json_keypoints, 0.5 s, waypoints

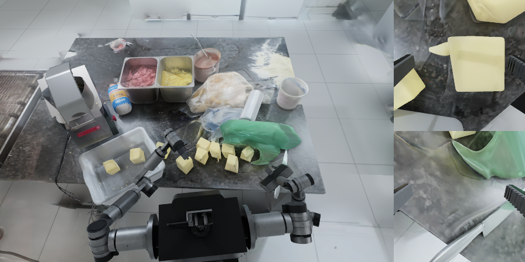R 317 -399 117, 56 1 -83, 48 -82 31, 92. L 485 64 136, 18 -14 -97, -84 -54 -7, 91. Camera -150 2 1313, 55 -2 -83, -9 -100 -3
{"right": {"points": [249.4, -400.5, 216.0, 289.6, -353.2, 99.1, 343.8, -444.7, 134.3]}, "left": {"points": [464.3, 81.5, 253.0, 439.0, 34.1, 132.3, 532.0, 94.2, 140.2]}}

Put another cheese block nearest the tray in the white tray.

{"right": {"points": [249.4, -400.5, 216.1, 289.7, -353.2, 99.1, 343.8, -444.7, 134.4]}, "left": {"points": [443.9, 79.6, 241.1, 422.4, 18.8, 125.4, 506.2, 93.1, 125.1]}}
